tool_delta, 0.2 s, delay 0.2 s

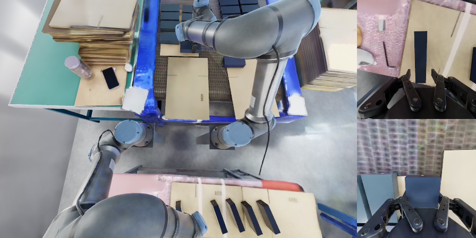R 116 756 729, 0 100 0, -4 0 -100, 77. L 19 827 -494, 0 100 0, 98 0 19, 62. Camera 911, 0 98 22, 100 0 0

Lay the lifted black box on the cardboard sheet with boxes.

R501501511500500500510 L500499537500500500501
